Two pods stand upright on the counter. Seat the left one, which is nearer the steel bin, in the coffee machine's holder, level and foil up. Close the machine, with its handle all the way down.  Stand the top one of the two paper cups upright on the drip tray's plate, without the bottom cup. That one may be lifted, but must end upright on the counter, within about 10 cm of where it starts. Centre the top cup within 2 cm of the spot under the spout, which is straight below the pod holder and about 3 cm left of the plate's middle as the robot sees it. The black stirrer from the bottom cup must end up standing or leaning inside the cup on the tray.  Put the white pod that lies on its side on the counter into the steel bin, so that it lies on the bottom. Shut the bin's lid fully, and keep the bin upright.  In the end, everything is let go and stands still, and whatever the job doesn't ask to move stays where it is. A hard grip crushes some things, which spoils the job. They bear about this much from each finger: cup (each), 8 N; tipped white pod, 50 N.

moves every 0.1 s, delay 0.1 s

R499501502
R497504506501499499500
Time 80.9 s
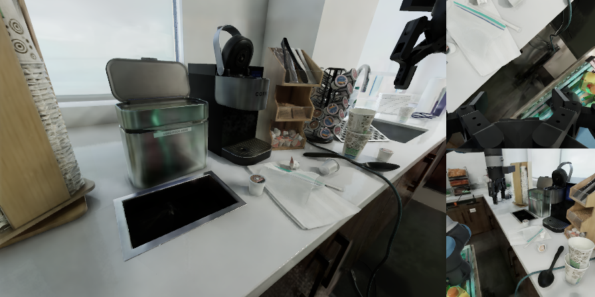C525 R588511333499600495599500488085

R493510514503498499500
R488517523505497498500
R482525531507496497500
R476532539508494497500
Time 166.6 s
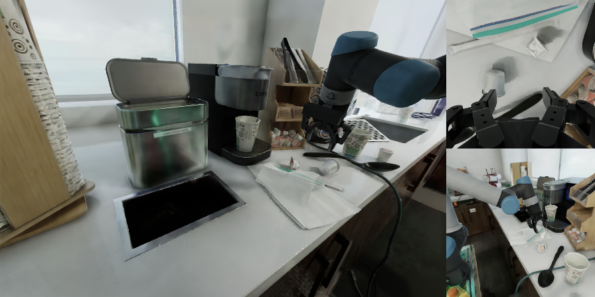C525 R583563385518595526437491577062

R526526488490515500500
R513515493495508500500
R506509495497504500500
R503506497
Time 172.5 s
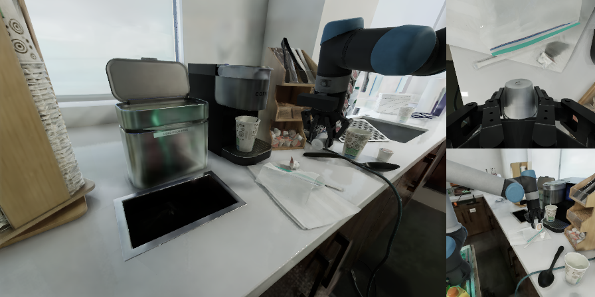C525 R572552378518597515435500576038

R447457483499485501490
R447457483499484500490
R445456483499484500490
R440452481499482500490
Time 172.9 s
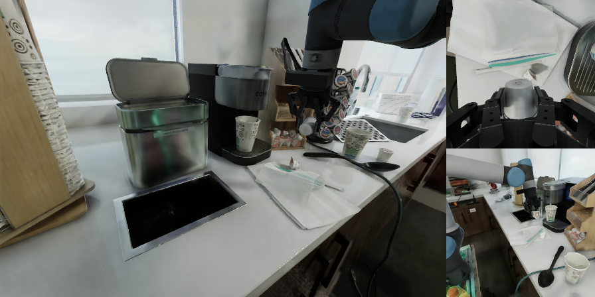C525 R558540374515597517425500566038

R435450480498481500490
R434449480498481500490
R441455482498483500490
R448462484498485500490
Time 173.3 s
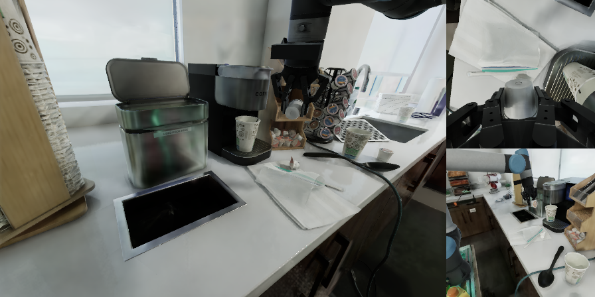C525 R543527370512598518416500554038

R464474488499489500490
R476485492499493500490
R487493495499496500490
R493499498
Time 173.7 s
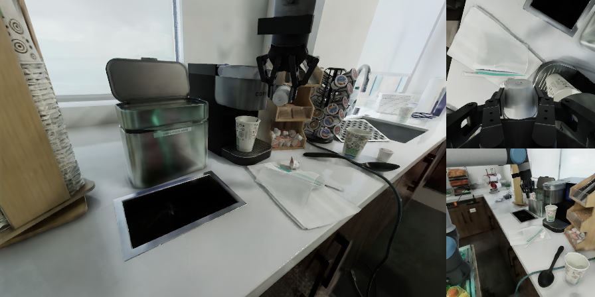C525 R534521367510598518411500546038

R496501499
R498503499
R499503499
R499503500
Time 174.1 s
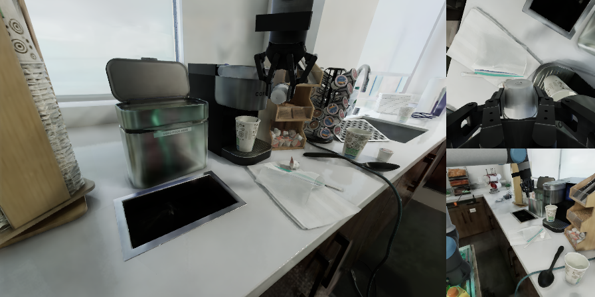C525 R533520367510598518411501546038

R500502500
hold
hold
hold
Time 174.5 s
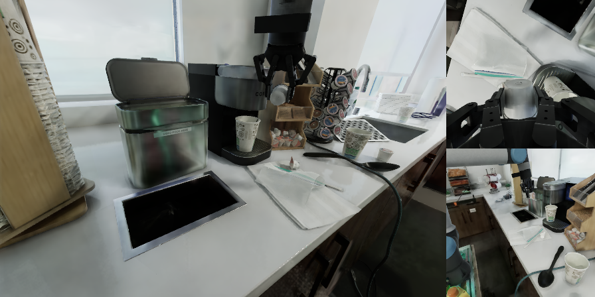C525 R533521367510598518411501545038

hold
R497499502500498500490
R485496506500494500490
R468492512499487500490
R446488519499478500490
R425486524499469501490
R405486526499462501490
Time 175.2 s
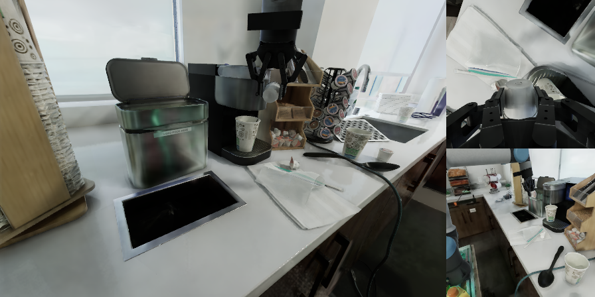C525 R525519370508598518406501534038

R390488525499455501490
R379492521499451501490
R373498515500448501490
R372503508500448501490
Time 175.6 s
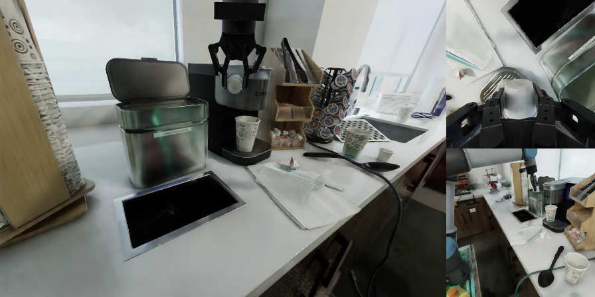C525 R498516377500598518400501497038

R377509500501449501490
R387513493501453501490
R401515489502458501490
R419515487502465501490
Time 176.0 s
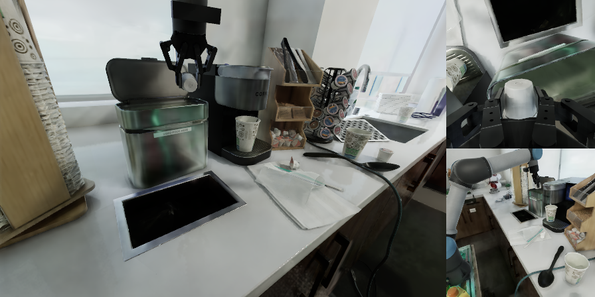C525 R469518377492598517410500457038

R441512488502474501490
R462508491501483501490
R478505494500490500490
R488503497500495500490
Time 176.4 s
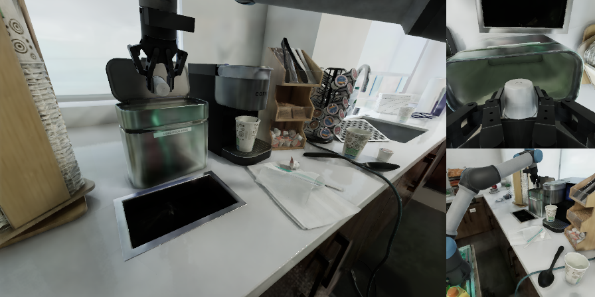C525 R456521374487598516421500439038

R494502498
R497501499
hold
hold
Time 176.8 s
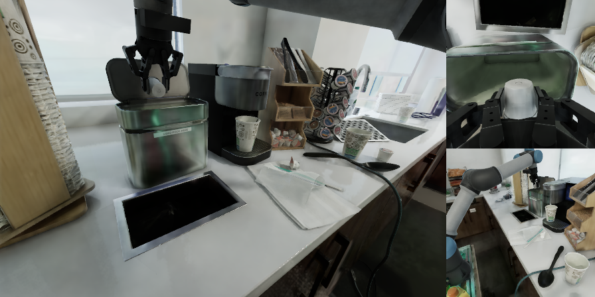C525 R454521374487598516422500437038

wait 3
R499528501496500496490
R497591499486500488490
R500650495476500481490
R501636495478500482490
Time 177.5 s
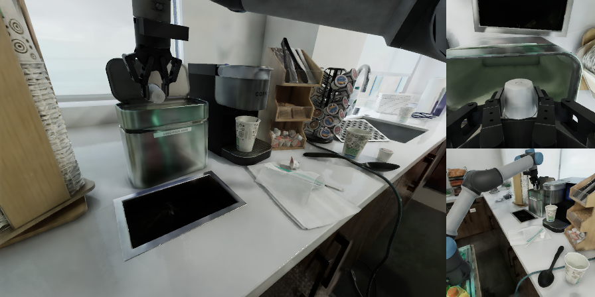C525 R453533374493599510422500437038

R503604495483500487490
R506589494485500488490
R505558496490500492490
R504540498494500495490
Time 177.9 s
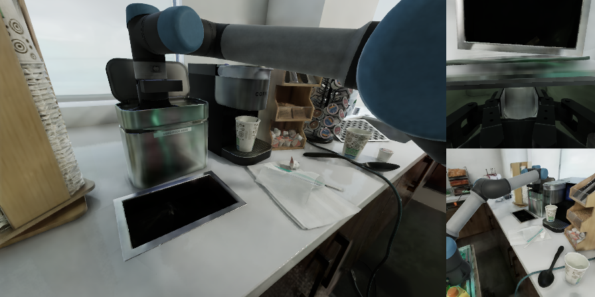C525 R454560372505600494422500437038

R503523499496500497490
R502511500
R502506501
R501503501
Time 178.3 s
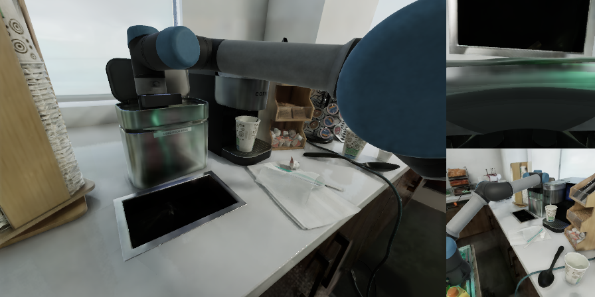C525 R454566371507599491423500437038

R501501502
hold
hold
hold
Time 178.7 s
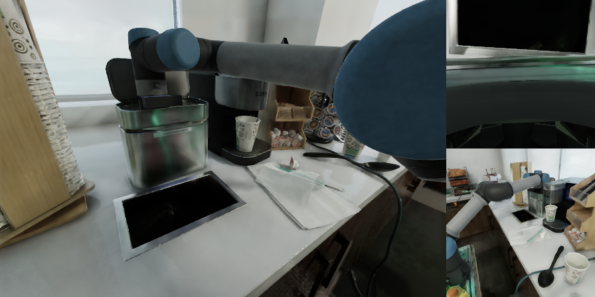C525 R455566372507599491422500437038

hold
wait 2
R500500499501500500518
R500500499501500500518
R500500499500500500518
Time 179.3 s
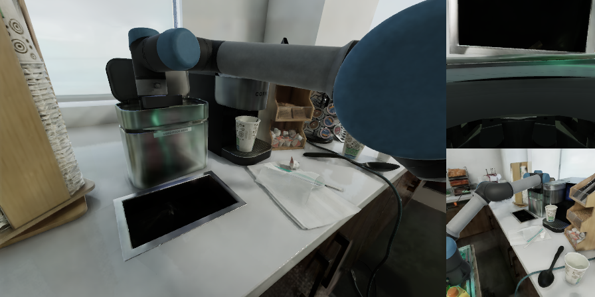C525 R455567372507599491422500437038

R500498499500500500518
R500497499500500500513
R499497499
R499497500
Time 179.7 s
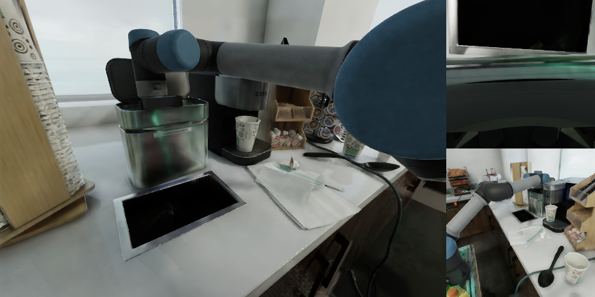C525 R455567372508599491422500437056

R499497500
hold
hold
hold
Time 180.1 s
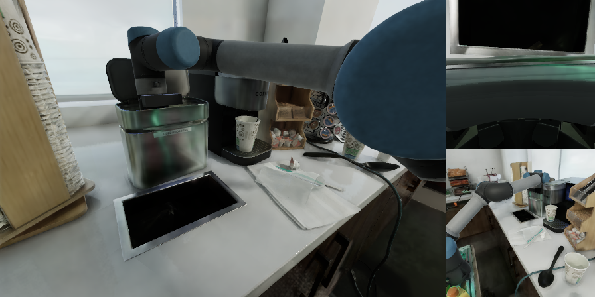C525 R455565372507599491422500437056

R500503500
R500492501502500501500
R500480502504500502500
R500458504507500505500
R500438505510500507500
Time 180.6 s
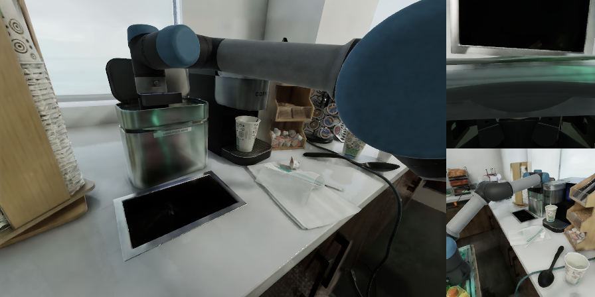C525 R455563372506600493422500437056

R501421507513500509500
R501411507515500511500
R501429506512500509500
R501426506514500512500
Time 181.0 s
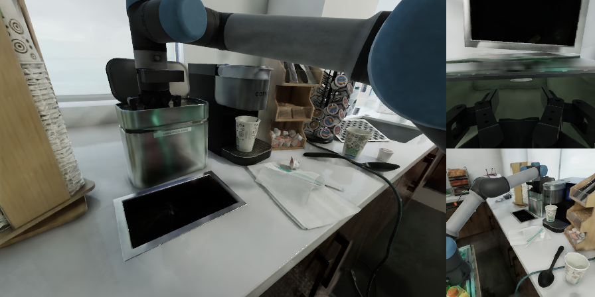C525 R454545374499600503422501437056

R501423507516500514500
R497419515519500517500
R493415522522500519500
R486418535524500520500
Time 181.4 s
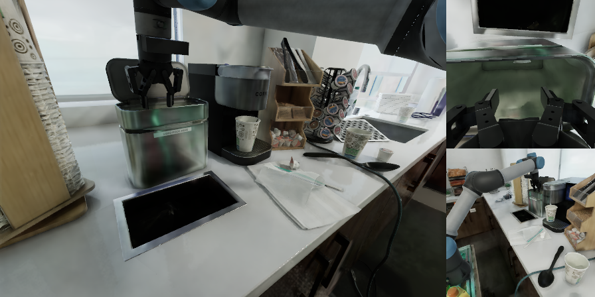C525 R454528376487598516422500437056

R480422545525500521500
R476426552525500521500
R481445542520500516500
R480446544520500516500
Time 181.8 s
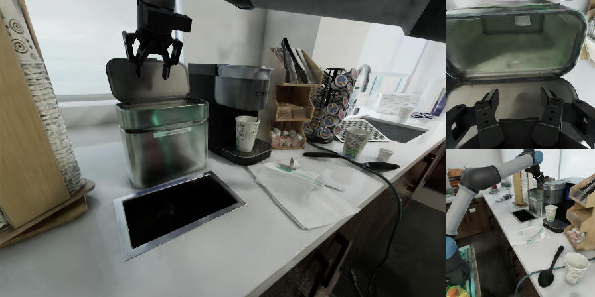C525 R449510387471589535422500437056

R482455540517500514500
R482459539516500513500
R487471529512500509500
R492481520508500506500
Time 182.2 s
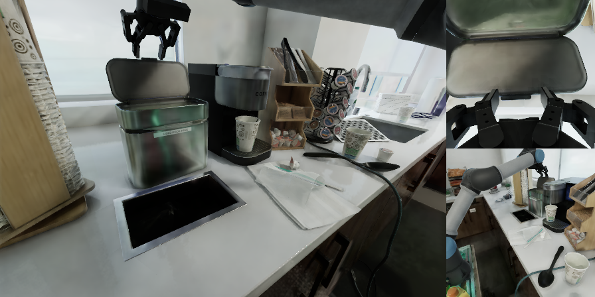C525 R444499395462580547422500437056

R496490512504500503500
R499496507
R500499505
R500500504
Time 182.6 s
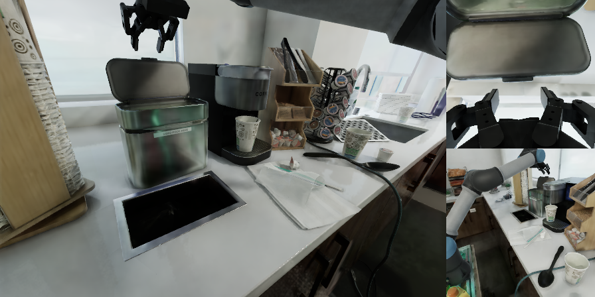C525 R443496398460577549422500437056

R500501503
R500501502
hold
hold
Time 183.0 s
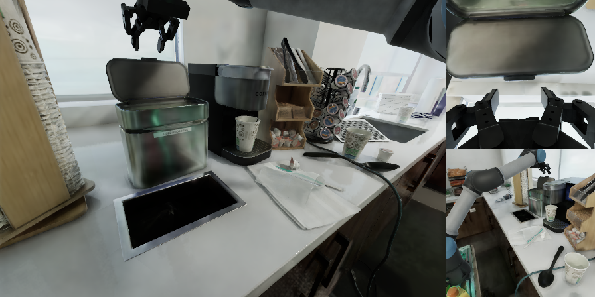C525 R443497399460577550422500437056

hold
hold
R498505502500500500529
R496510504500500500529
R494514507500500500529
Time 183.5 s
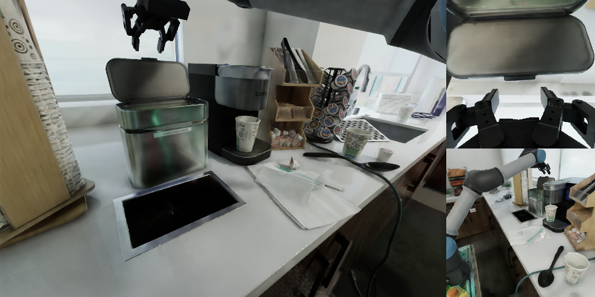C525 R443497399460577550422500437057

R492518509500500500528
R491519510500500500514
R491520511
R493516509
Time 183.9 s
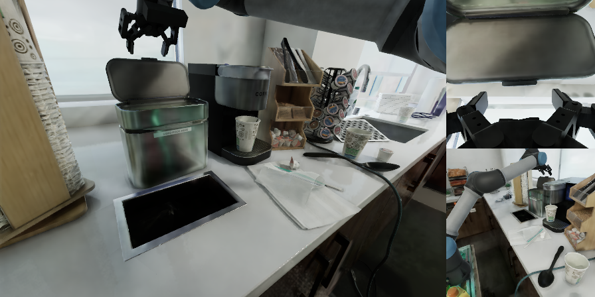C525 R441501401460577550422500437085

R493516509
R493516509
R492518509
R494515507
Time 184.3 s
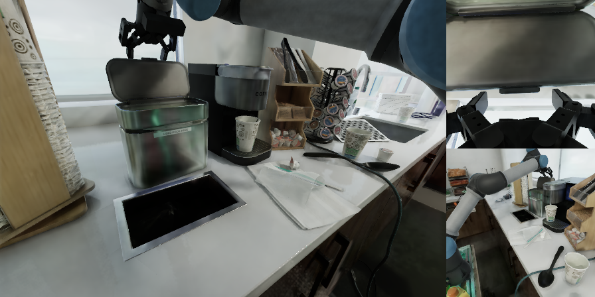C525 R439506403460577550422500437085

R499510501
R505506494
R509503489
R512498485
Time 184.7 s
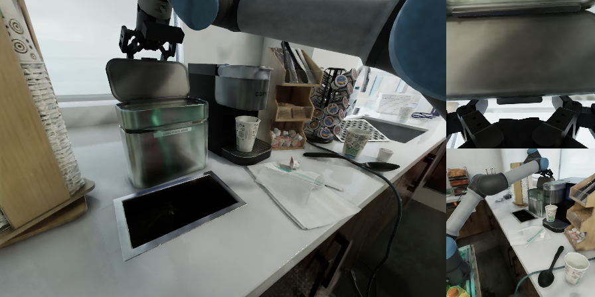C525 R439509404460577550422500437085

R514495482
R515495481
R512496484
R513496483
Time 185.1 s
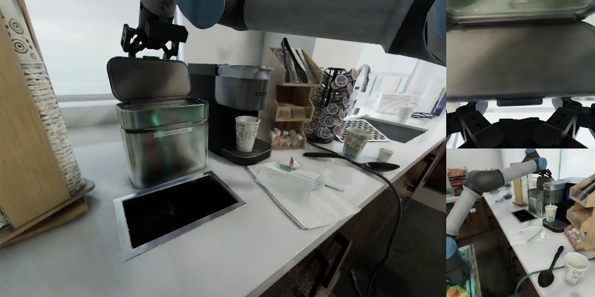C525 R442508400459577550422500437085

R513495483
R514495481
R512495484
R513495483
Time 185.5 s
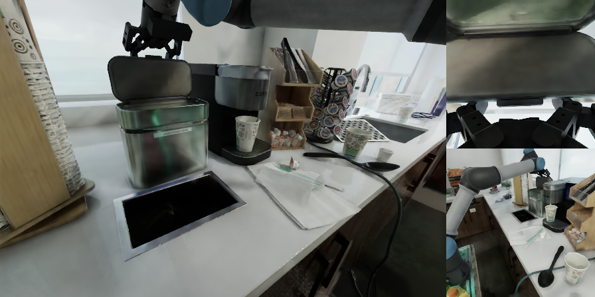C525 R445507396460577549422500437085

R514495482
R515495481
R512496483
R513494483
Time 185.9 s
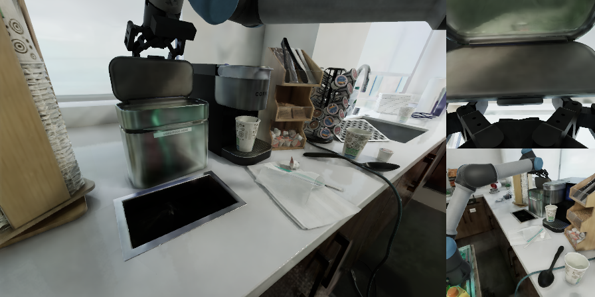C525 R448507393460577549422500437085

R513493482
R514492481
R515491480499500499500
R515491480
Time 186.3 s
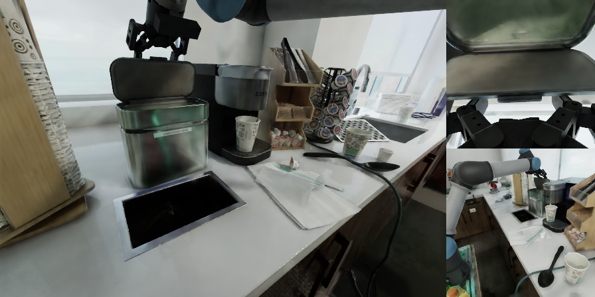C525 R451507389460577549422500437085

R524479470497501497500
R532467460494501495500
R539456451492501493500
R544449445490500492500
